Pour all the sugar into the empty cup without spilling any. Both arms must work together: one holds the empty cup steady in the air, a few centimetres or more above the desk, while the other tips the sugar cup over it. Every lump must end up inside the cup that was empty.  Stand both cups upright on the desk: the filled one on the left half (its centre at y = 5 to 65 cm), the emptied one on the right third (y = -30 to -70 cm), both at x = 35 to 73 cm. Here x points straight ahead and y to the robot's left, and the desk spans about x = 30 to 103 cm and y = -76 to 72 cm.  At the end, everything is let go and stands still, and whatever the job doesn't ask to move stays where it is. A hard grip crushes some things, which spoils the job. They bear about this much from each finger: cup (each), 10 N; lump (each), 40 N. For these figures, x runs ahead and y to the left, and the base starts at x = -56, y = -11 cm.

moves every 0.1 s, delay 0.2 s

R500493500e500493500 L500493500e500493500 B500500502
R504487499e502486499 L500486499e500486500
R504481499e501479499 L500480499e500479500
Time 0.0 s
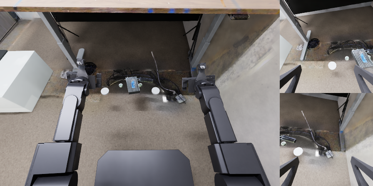C560 R571632347507555583599485501099e579606230 L434625348489550586599516503099e432605230

R503475499e501474499 L501474500e500474500
R503471499e501469500 L501470500e500470500
R502467499e501466499 L501467500e500466500
R502462500e500462499 L500464500e501462500
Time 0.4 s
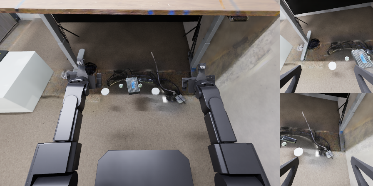C560 R571632347507555583599485501099e579606230 L434625348489550586599516503100e432605230

R502459500e500458499 L500459500e501458499
R502459501e500454500 L500457501e501454500
R502459501e499450499 L499457501e501450500
R503459501e498446499 L500458502e502447500
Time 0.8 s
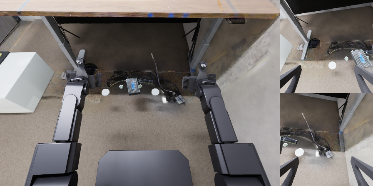C560 R571629346508556583599485501099e579606230 L435623348489551585599516504100e432605230

R502458501e497443499 L501457502e504443499
R503457501e497439499 L502456502e505439499
R502457502e496435499 L501455503e506436499
R502464502e494439499 L501462504e507439499
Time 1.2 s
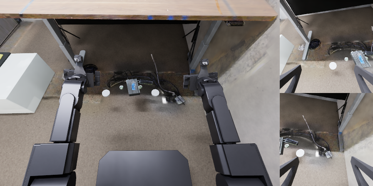C560 R571626346508556582599485501099e580606230 L434620347488552585599516504100e431605230

R502471502e493442498 L501469504e508442499
R502471500e492438497 L501467504e508439499
R502475499e492441497 L501470503e508441499
R502470500e492437497 L501465503e508437499
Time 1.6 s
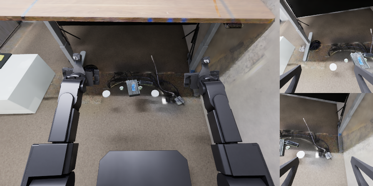C560 R571623346508555583599485501099e581605230 L434618347488551585599516504100e430605230

R502474499e492440497 L501469503e508440499
R502469500e492436497 L501465504e509437499
R502472500e492439497 L501468504e509440499
R502475501e492442497 L501470504e509443499
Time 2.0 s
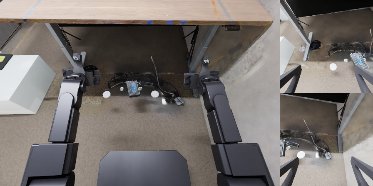C560 R571623346508555583599485501099e581605230 L434618347488551585599516504100e430604230

R502471500e492438497 L501467504e509439499
R503474499e492441497 L500469503e509442499
R502471500e492437497 L501465503e509438499
R503474500e492440497 L500469503e509441499
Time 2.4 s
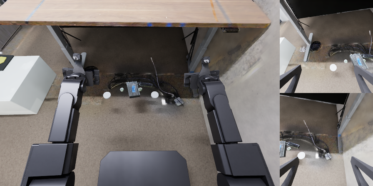C560 R571623346508555583599485501099e581605230 L434618347488551585599516504100e430604230

R502469500e492436497 L501465504e509437499
R503473500e492439497 L500468503e509440499
R502475500e492442497 L501470504e509443499
R502472500e492438497 L500467504e509439499
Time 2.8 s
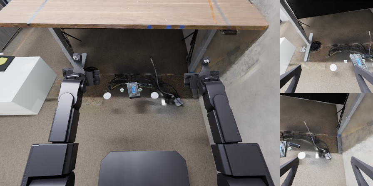C560 R571623346508556583599485501099e581605230 L434618347488552585599516504100e430604230

R503475499e492441497 L500470503e509442499
R502471500e492437497 L500465503e509438499
R503474499e492440497 L500469503e509441499
R502470500e492436497 L500465504e509437499
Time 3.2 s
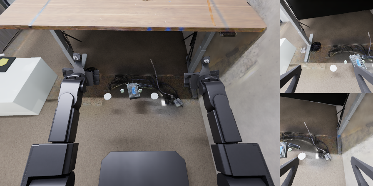C560 R571623346508555583599485501099e581605230 L434618347488551585599516504100e430604230

R503473500e492439497 L500468504e509440499
R502475500e492442497 L500470504e509443499
R503472500e492438497 L500467504e509439499
R503475500e492441497 L500469503e509442499
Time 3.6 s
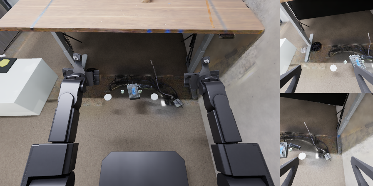C560 R571623346508555583599485501099e581605230 L434618347488551585599516504100e430604230

R503471500e492437497 L500465504e509438499
R503474499e492440497 L500469503e509441499
R503470500e492436497 L500465504e509437499
R503473500e492439497 L500468503e509440499
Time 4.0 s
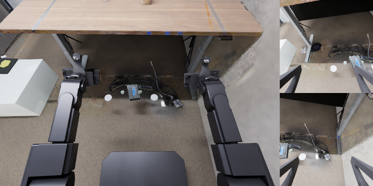C560 R571623346508555583599485501099e581605230 L434618347488551585599516504100e430604230

R503475500e492442497 L501470504e509443499
R503472500e492438497 L500467504e509439499
R503475499e492441497 L500470503e509442499
R502475500e492441497 L501469503e509442499
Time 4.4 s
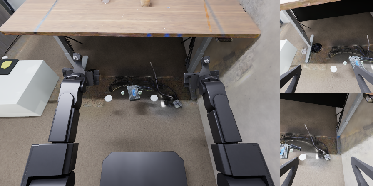C560 R571623346508555583599485501099e581605230 L434618347488551585599516504100e430604230

R503478499e492444497 L500473503e509445499
R503480499e492447497 L500475503e509448499
R503484499e493450497 L500478503e509451499
R503488498e493453497 L501481502e508453499
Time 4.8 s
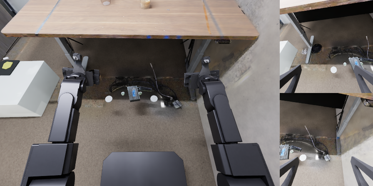C560 R571622347507554584599485501099e581605230 L434617348489550586599516504100e430604230

R503489498e494456498 L500482501e508456499
R503488497e495459498 L501482501e508459499
R502486498e494462498 L501483501e508462499
R501485499e495465498 L501483501e507465499
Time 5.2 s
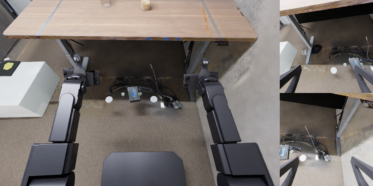C560 R571625347507555583599485501099e581605230 L434620348489550586599516503100e430605230

R500486499e495468498 L500483501e506468499
R500485499e495470498 L500482501e504470499
R500485499e496473499 L500483500e503473499
R500484499e498476499 L501483500e502476499
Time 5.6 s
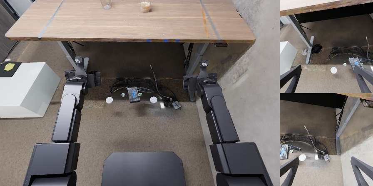C560 R571628347508555583599484501099e580605230 L434623348489550586599516504100e431605230

R500485499e499478499 L500484500e502479499
R500485499e499481499 L500484500e501481500
R499487499e499484499 L500487500e501484499
R500489499e499487499 L500489500e501487499
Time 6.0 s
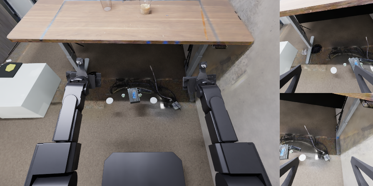C560 R572631347508555583599485501099e580606230 L434624348489550586599516504100e432605230

R500492499e500490499 L500492500e501490499
R500495499 L500495500
R499496500 L500497500
R499498500
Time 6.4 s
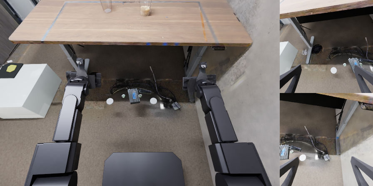C560 R571631347508555583599485501099e580606230 L434625348489551585599516504100e432605230

R499498500
R499498500
R499498500
hold
R495494498503498501500 L504496499503501500500
R490489497506497501500 L509493499506502499500
R483481494510496502500 L516491496508503498500
R476475494513494503500 L521488493509504497500
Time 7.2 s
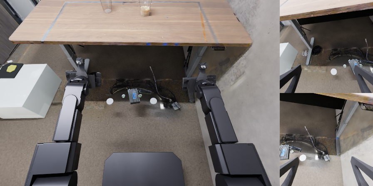C560 R571631346507554584599485501099e580606229 L435623349489548587599516504100e432605230

R469472493515492505500 L524489488510505496500
R467471492515492505500 L526494484510505496500
R479480494509495503500 L520505483504504497500
R478479494510494504500 L521503485504505496500
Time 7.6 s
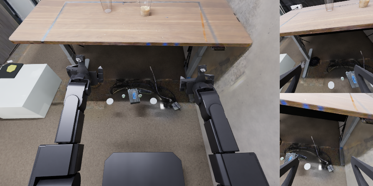C560 R563623343498538592599488507099e579606223 L440613351494531595599513502100e434606228

R474472494514492506500 L523495486509506495500
R479481493508494504500 L519501486505504496500
R481482494507495504500 L520506485503504496500
R479477495511494506500 L520501486505505495500
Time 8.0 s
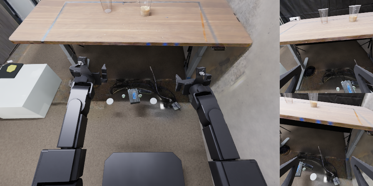C560 R554615340488523596599492514099e578606218 L448608349501517599600509498100e436607225

R478479494510494505500 L520502486504505495500
R482485494507495504500 L517504486503504496500
R485485496506496504500 L515505487502504497500
R487486496505496504500 L514506487501504497500
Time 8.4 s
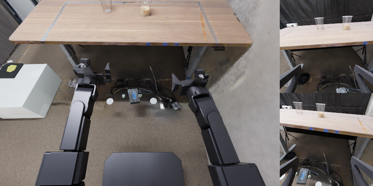C560 R549609338481512597598495520099e578606217 L452604348506508600600505494100e438607224

R488487497505497504500 L512507487500503497500
R490490497504498503500 L510508488500502498500
R491491498503497502500 L510509488500502498500
R490490497503497502500 L510509488499503497500
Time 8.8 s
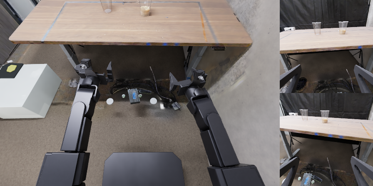C560 R545606337477505597597497523099e577606216 L456602348509501600600503491100e438607224

R492489498504498502500 L510510488499503497500
R492489497504498503500 L509509488499502498500
R493493498502498502500 L508511488
R495494499 L507512488498502499500
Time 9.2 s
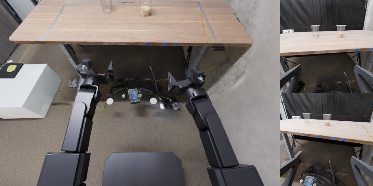C560 R543604336474501597597498526099e577607216 L457600348511498599599502489100e438607224

R496495499 L505512489
R496494500 L504514489497501499500
R496494500 L504514489497501499500
R497494500 L504514489496501499500
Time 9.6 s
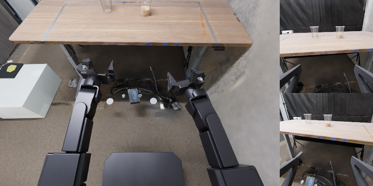C560 R542604336474501596596499526099e577607215 L458600347512497599599502488100e439607223

R498495500 L503510492497501499500
R499497500 L501502497
R499498500
hold
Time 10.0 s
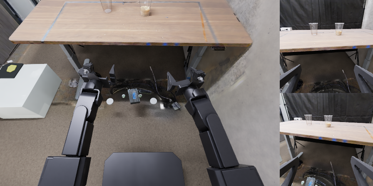C560 R542603336473500596596499527099e577607216 L459604345512500599599500488100e439607221

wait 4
B505501500
B510502500
B515503500
B518503500
B520504500
B520504500
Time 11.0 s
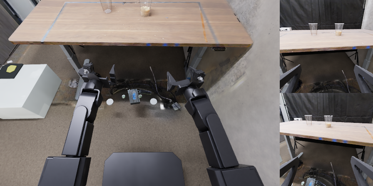C560 R542603336473500596596499527099e577607215 L459603345513500599599500487100e439607221

B520505500
B520505500
B520505500
B520505500
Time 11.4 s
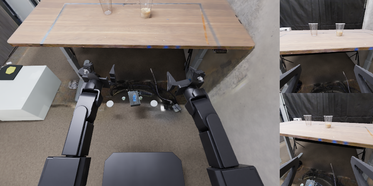C560 R542603336473500596596499527099e577607215 L459603345513500599599500487100e439607221

B520504500
B520504500
B520504500
B519505500
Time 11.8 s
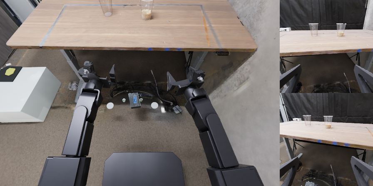C560 R542603336473500596596499527099e577607215 L459603345513500599599500487100e439607221

B519505500
B519505500
B520505500
B520504500
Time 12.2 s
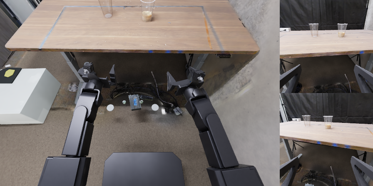C560 R542603336473500596596499527099e577607215 L459603345513500599599500487100e439607221

B520504500
B520504500
B520505500
B520505500
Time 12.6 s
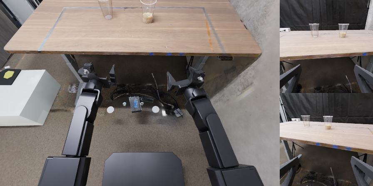C560 R542603336473500596596499527099e577607215 L459603345513500599599500487100e439607221

B520505500
B520505500
B520504500
B519504500
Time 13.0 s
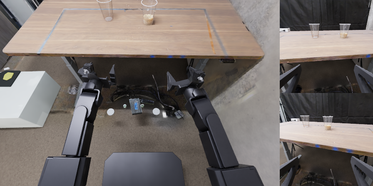C560 R542603336473500596596499527099e577607215 L459603345513500599599500487100e439607221

B519504500
B519505500
B520505500
B520505500
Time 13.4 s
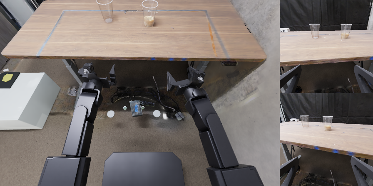C560 R542603336473500596596499527099e577607215 L459603345513500599599500487100e439607221

B520505500
B520504500
B520504500
B520504500
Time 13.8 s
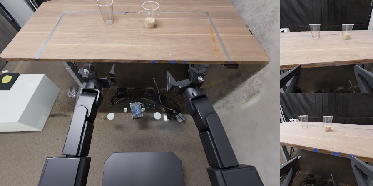C560 R542603336473500596596499527099e577607215 L459603345513500599599500487100e439607221

B520505500
B520505500
B520505500
B519505500
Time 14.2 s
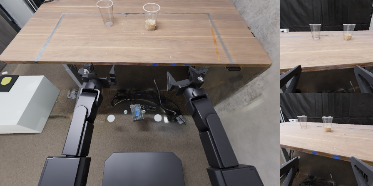C560 R542603336473500596596499527099e577607215 L459603345513500599599500487100e439607221

B519505500
B519504500
B520504500
B520504500
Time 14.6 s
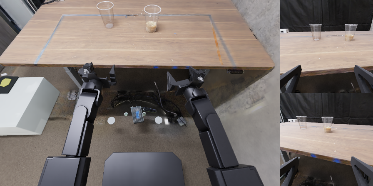C560 R542603336473500596596499527099e577607215 L459603345513500599599500487100e439607221

B520505500
B520505500
B520505500
B520505500
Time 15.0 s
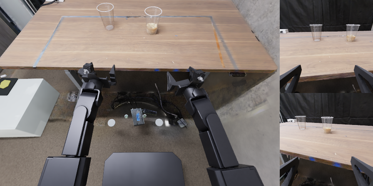C560 R542603336473500596596499527099e577607215 L459603345513500599599500487100e439607221

B520504500
B520504500
B520504500
B520505500
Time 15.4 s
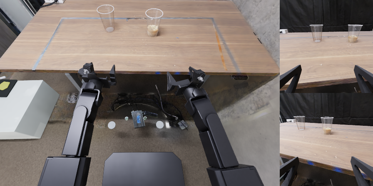C560 R542603336473500596596499527099e577607215 L459603345513500599599500487100e439607221

B519505500
B519505500
B519505500
B520504500
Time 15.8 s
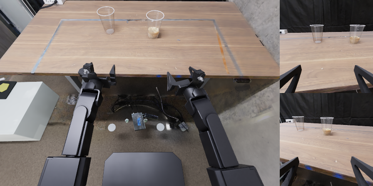C560 R542603336473500596596499527099e577607215 L459603345513500599599500487100e439607221

B520504500
B520504500
B520505500
B520505500
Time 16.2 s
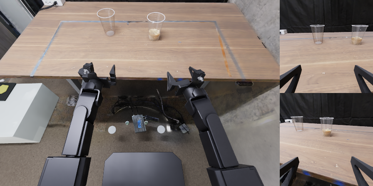C560 R542603336473500596596499527099e577607215 L459603345513500599599500487100e439607221

B520505500
B520505500
B520505500
B520504500
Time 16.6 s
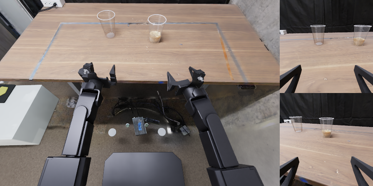C560 R542603336473500596596499527099e577607215 L459603345513500599599500487100e439607221

B519504500
B519504500
B519505500
B520505500
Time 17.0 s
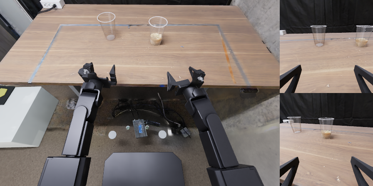C560 R542603336473500596596499527099e577607215 L459603345513500599599500487100e439607221

B520505500
B520505500
B520504500
B520504500
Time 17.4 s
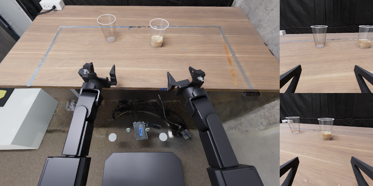C560 R542603336473500596596499527099e577607215 L459603345513500599599500487100e439607221

B520504500
B520505500
B520505500
B520505500
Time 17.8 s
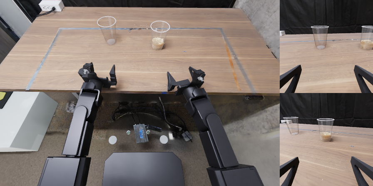C560 R542603336473500596596499527099e577607215 L459603345513500599599500487100e439607221

B519505500
B519505500
B519504500
B520504500
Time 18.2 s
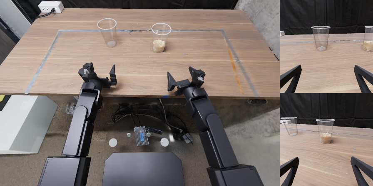C560 R542603336473500596596499527099e577607215 L459603345513500599599500487100e439607221

B520504500
B520505500
B520505500
B520505500
